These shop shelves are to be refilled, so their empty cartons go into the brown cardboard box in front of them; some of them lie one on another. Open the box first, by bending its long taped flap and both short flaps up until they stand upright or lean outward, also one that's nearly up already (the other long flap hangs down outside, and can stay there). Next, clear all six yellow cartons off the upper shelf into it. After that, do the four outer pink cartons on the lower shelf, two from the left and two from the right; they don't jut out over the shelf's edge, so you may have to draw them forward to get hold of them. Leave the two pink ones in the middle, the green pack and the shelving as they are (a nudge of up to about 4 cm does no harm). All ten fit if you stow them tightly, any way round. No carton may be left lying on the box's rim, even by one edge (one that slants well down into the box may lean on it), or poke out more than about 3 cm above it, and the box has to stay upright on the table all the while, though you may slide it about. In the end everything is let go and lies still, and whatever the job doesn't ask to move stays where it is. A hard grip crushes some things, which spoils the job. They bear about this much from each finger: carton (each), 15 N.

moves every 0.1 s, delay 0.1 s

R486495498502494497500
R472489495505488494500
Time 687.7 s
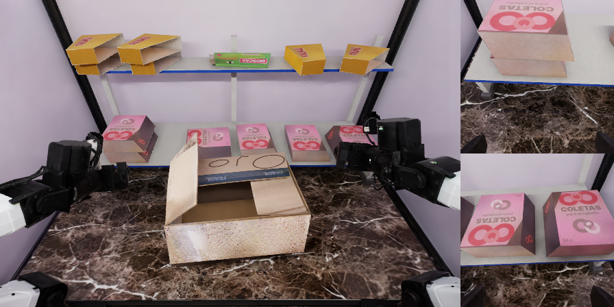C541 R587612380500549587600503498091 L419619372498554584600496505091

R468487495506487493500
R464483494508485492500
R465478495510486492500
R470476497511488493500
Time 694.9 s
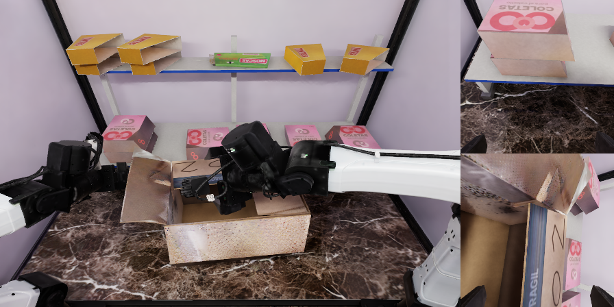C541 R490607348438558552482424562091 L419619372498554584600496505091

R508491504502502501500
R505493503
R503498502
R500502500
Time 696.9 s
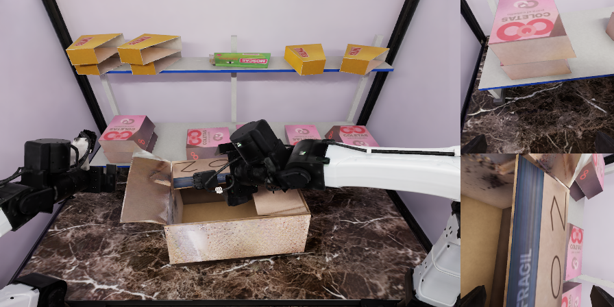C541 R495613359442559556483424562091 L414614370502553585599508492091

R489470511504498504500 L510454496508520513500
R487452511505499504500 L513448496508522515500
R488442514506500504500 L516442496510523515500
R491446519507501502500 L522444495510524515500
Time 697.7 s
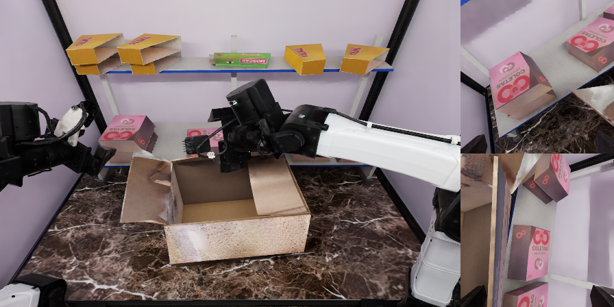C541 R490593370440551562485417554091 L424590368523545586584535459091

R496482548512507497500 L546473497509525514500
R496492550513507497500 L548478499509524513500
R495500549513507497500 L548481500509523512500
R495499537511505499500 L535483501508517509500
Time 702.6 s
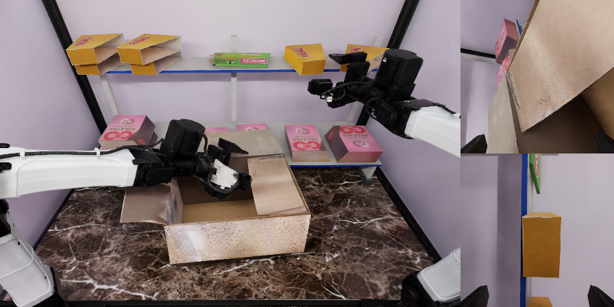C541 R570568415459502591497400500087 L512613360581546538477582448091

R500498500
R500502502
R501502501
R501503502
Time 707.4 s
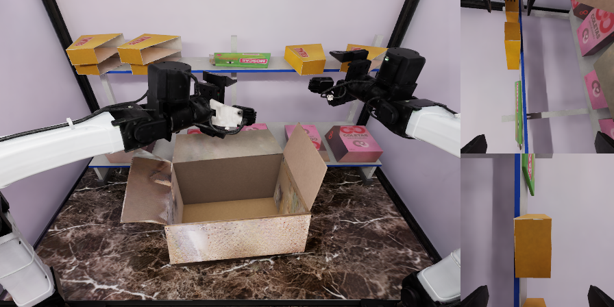C541 R569567415458500591497400499087 L505573382564519575495598480091

L462480513506494498500
L462481513506494499500
L457482514506493499500
L465483512506495499500
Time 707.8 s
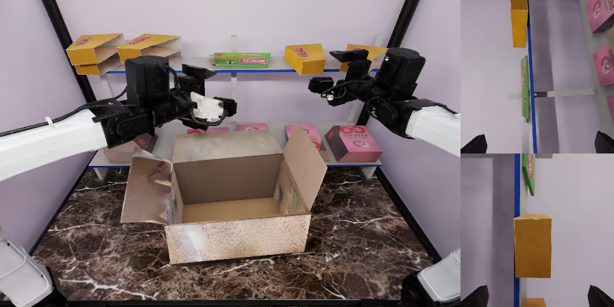C541 R569567415458500591497400499087 L493570387558516580497599483091

L465483511506495499500
L465483511506496499500
L458483513506494499500
L465484511505495499500
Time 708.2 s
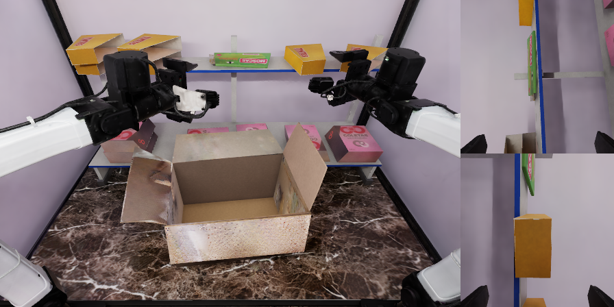C541 R569567415458500591497400499087 L484567391553513584498599486091

L465483509506495499500
L465483509506496500500
L458485512506495500500
L465486510505495500500
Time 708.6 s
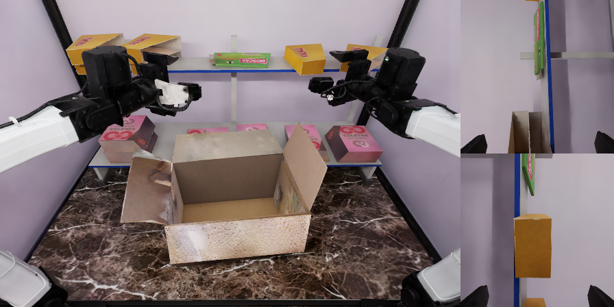C541 R569567415458500591497400499087 L471564396546509588500599490091

L466485509506496500495
L467485508506496500495
L461486511506495500500
L465486509505495500500
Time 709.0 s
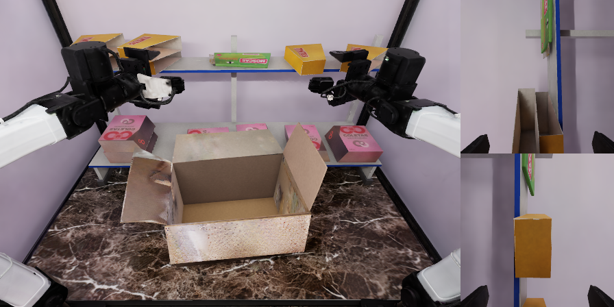C541 R569567415458500591497400499087 L459562400540506591501600493087

L471486507505496500500
L477487505505498500500
L478488504505498500500
L480489504505498500500
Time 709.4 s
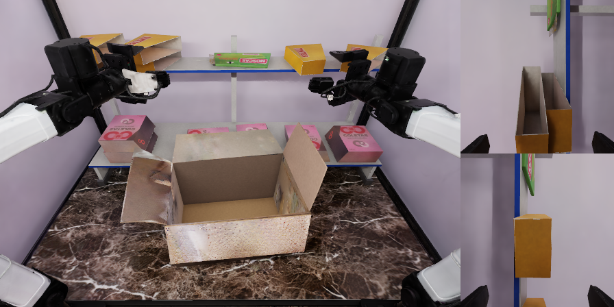C541 R569567415458500591497400499087 L450560403535503594501600496087

L483490502504498500500
L487490501504499500500
L488491501504499500500
L488491501504499501500
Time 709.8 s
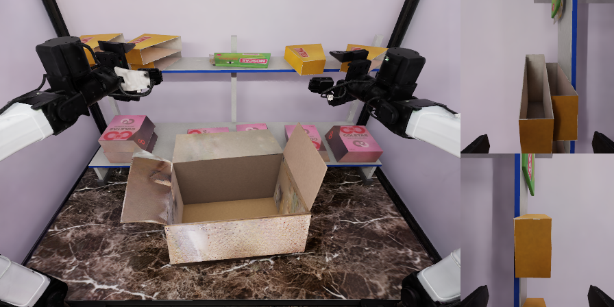C541 R569567415458500591497400499087 L445558405533502594502600498087

L488491501503499501500
L488491501503498501500
L490491500503499500500
L493491499503499500500
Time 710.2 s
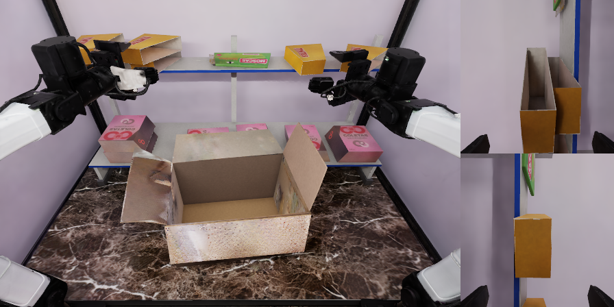C541 R569567415458500591497400499087 L442558406531501595502600499087

L495491499
L496492499
L496492499
L496492499
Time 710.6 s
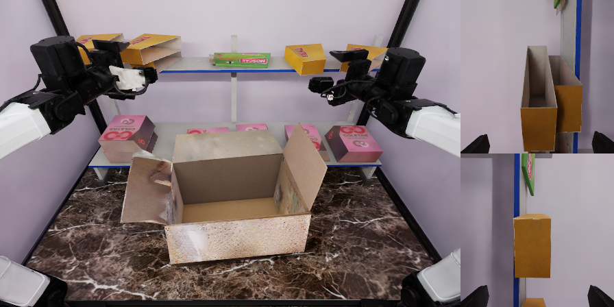C541 R569567415458500591497400499087 L442558406531500595502600499087

L497493498
L498494498
L499495499
L499498500
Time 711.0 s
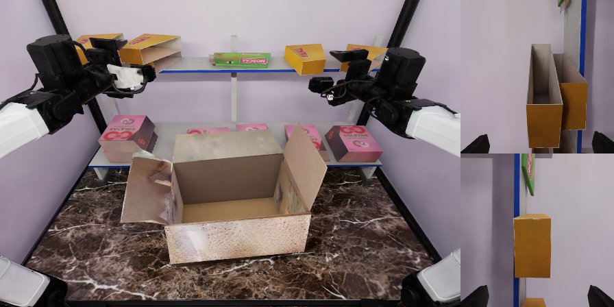C541 R569567415458500591497400499087 L441556405531499595502600501087

hold
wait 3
L504500510
L507500519
L510499527
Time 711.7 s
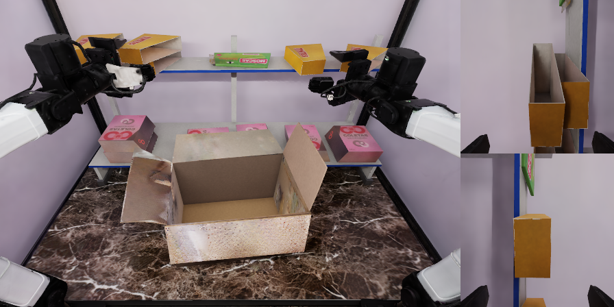C541 R569567415458500591497400499087 L441556406531498595502600501087

L512500534499499501500
L512502534
L512500533
L510501525499498500486
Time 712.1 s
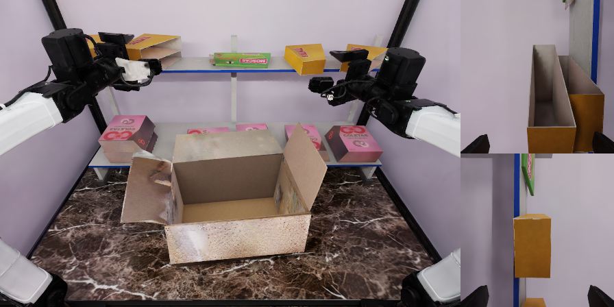C541 R569567415458500591497400499087 L443555415531498595501600501087

L508502518499499500486
L506503510499499500463
L505502507499499500471
L504501505499499500482
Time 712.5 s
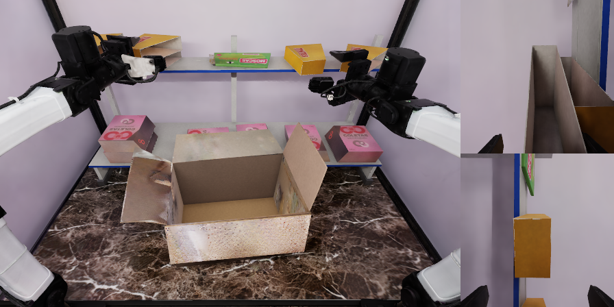C541 R569567415458500591497400499087 L444556419530498595501600501054

L504501505
L504502505
L504503505
L504504505499499500484
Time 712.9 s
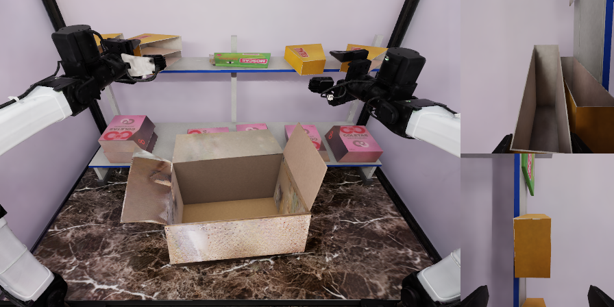C541 R569567415458500591497400499087 L444555420530498595501600502045

L504505503499500500484
L503503502499500500489
hold
hold
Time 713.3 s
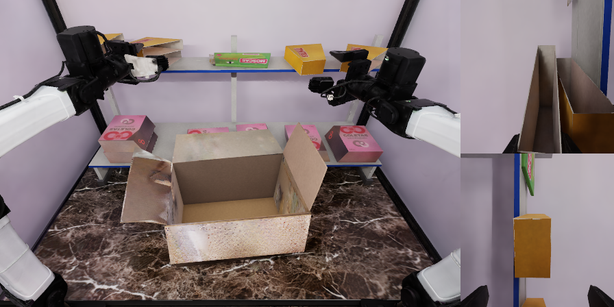C541 R569567415458500591497400499087 L445556421529499596501600501031

hold
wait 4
L500490495
L500482491
L506479478497500500500
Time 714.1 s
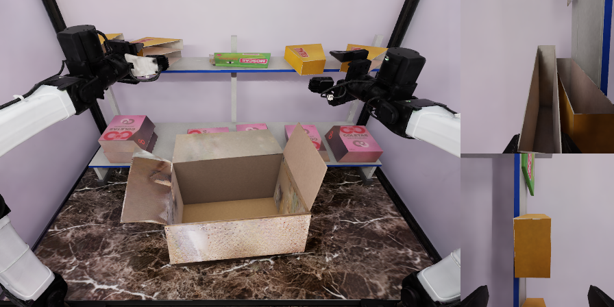C541 R569567415458500591497400499087 L445555420529499596501600501031

L511480467494499500500
L514484457491499500500
L508485460493498499500
L503482457494497498500
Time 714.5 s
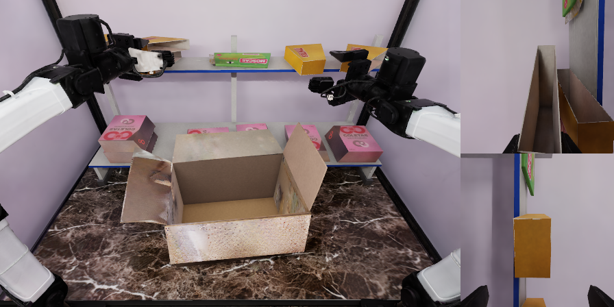C541 R569567415458500591497400499087 L452552414531505595499600495031

L501484457493496497500
L505487453490496498500
L503490461492497498500
L502495460490496498500
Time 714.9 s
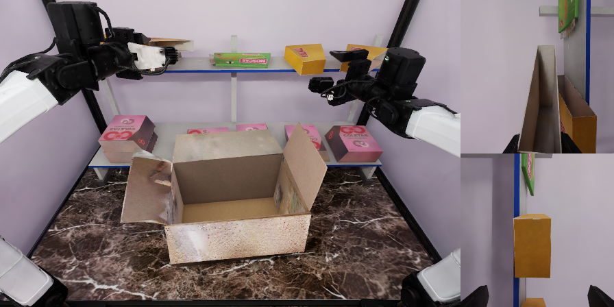C541 R569567415458500591497400499087 L457547402531511594499599488031

L501502460488495498500
L505506455486495497500
L504504462489496497500
L500510463487495497500
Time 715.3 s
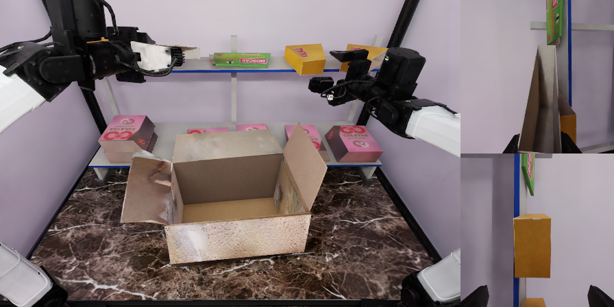C541 R569567415458500591497400499087 L462547391531521593499598478031

L499514465486494497500
L503519461483494497500
L503516468486495498500
L502522471485495498500
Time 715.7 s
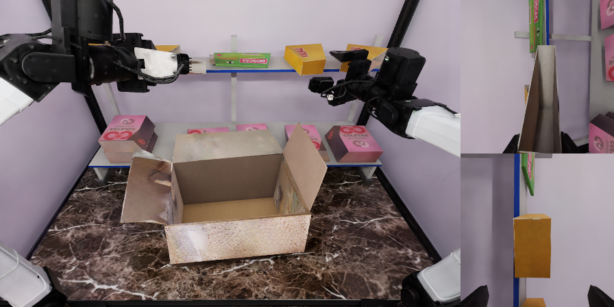C541 R569567415458500591497400499087 L466550381530531590500595468031

L504530474483494499500
L510538471480494500500
L509531478484495500500
L507532479483494500500
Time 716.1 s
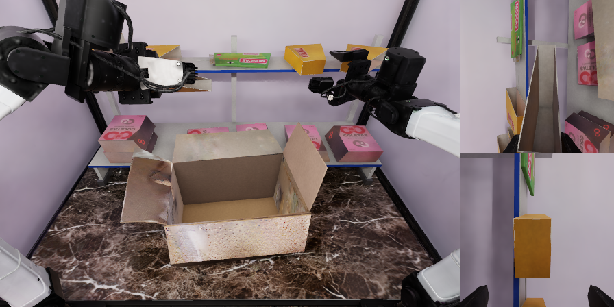C541 R569567415458500591497400499087 L471555370530544585502589454031

L506534478482493500500
L509535473481494500500
L514539470479494500500
L513542471478493501500
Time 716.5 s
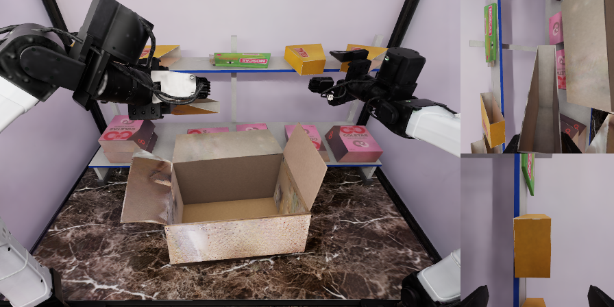C541 R569567415458500591497400499087 L476562363529556577503580441031

L511540473479493501500
L512543473477493501500
L511542475477494501500
L512537477479494501500
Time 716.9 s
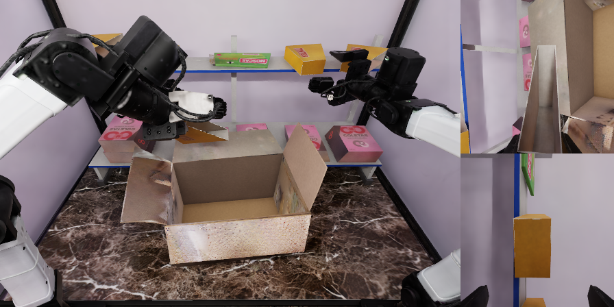C541 R569567415458500591497400499087 L482572355526570567505568427031

L506529483484495501500
L505526487486496502500
L502523491487496502500
L503522494488496502500
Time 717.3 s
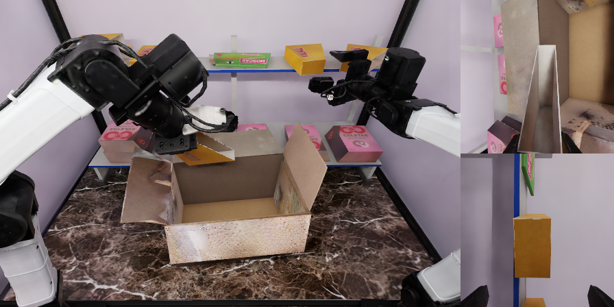C541 R569567415458500591497400499087 L486580351524579557508557418031

L504522495489496502500
L502520496490497502500
L500516496491497502500
L499514497492497502500
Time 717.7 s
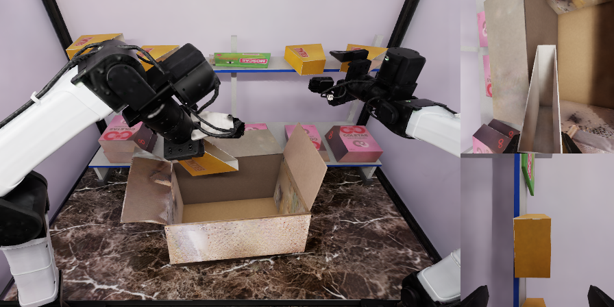C541 R569567415458500591497400499087 L489585350522583551509550414031

L499513497492497502500
L499515497492497503500
L497513498493498503500
L495511499495498502500
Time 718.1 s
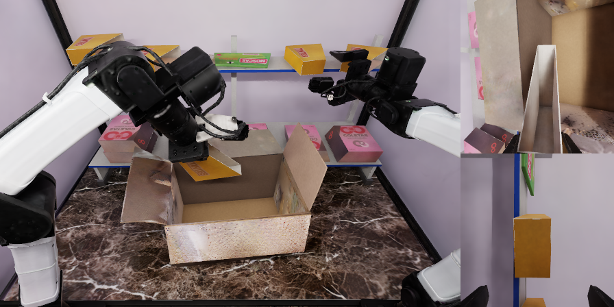C541 R569567415458500591497400499087 L491587349522585547509546412031

L493508499496498502500
L493507500497497502500
L493507500497497502500
L492507500497497502500
